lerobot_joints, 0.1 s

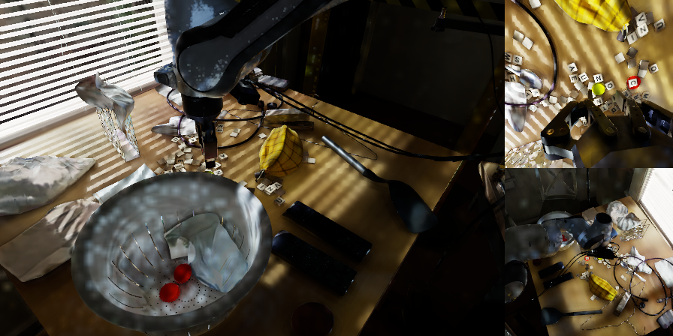R joints 6 50 -14 -81 13 130 -42, 720 -66 66, -1 -1 -100, -52 85 -1, 48. Camera 477 476 529, 19 -74 -65, -97 -26 1
{"j1.pos": 5.9, "j2.pos": 50.2, "j3.pos": -14.2, "j4.pos": -81.4, "j5.pos": 13.2, "j6.pos": 130.3, "j7.pos": -42.1, "grip.pos": 54}

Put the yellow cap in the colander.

{"j1.pos": 5.4, "j2.pos": 51.8, "j3.pos": -13.9, "j4.pos": -79.0, "j5.pos": 13.3, "j6.pos": 129.8, "j7.pos": -42.8, "grip.pos": 54}
